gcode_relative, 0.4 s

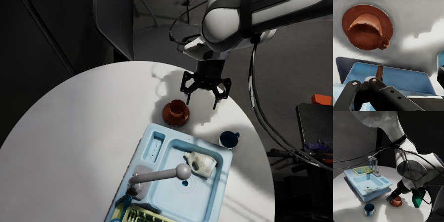R 574 -211 105, 6 49 -87, -100 8 -3, 76. Camera 652 127 721, 4 -45 -89, -100 -10 0

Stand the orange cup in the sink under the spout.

G91 G1 X26.6 Y-15.5 Z1.8 A-0.4 B0.0 C2.6 S75.9
